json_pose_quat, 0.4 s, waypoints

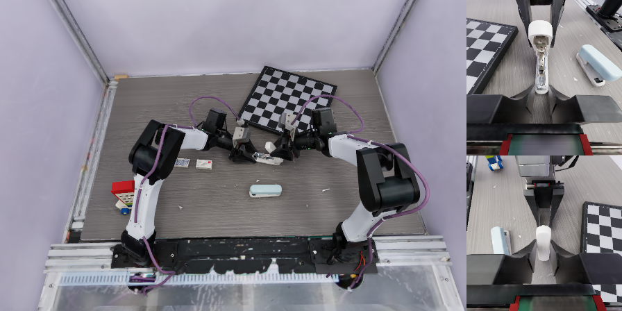R 322 -114 84, 18 91 -38, 98 -21 -3, 29. L 335 -52 19, -24 -93 -27, -97 25 1, 29. Camera -176 -5 948, 48 3 -87, -1 -100 -4
{"right": {"position": [0.322, -0.114, 0.084], "rotation": [0.362, -0.651, -0.515, -0.424], "gripper": 0.029}, "left": {"position": [0.335, -0.052, 0.019], "rotation": [0.479, 0.490, -0.627, 0.370], "gripper": 0.029}}

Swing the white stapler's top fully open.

{"right": {"position": [0.311, -0.159, 0.082], "rotation": [0.382, -0.624, -0.498, -0.466], "gripper": 0.024}, "left": {"rotation": [0.478, 0.490, -0.628, 0.370], "gripper": 0.015}}
